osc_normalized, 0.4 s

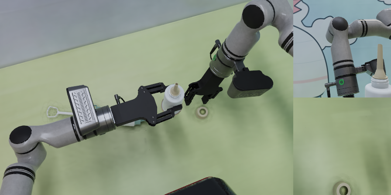R 317 -184 77, -15 37 -92, 20 92 33, 45. L 308 -96 234, -8 -100 -2, -100 8 0, 42. Camera 125 43 1007, 26 -11 -96, -39 -92 0

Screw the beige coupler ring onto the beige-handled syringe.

[0.015, -0.021, -0.080, -0.250, -0.187, 0.339, -0.41, 0.000, 0.000, 0.000, 0.000, 0.000, 0.000, 0.99]
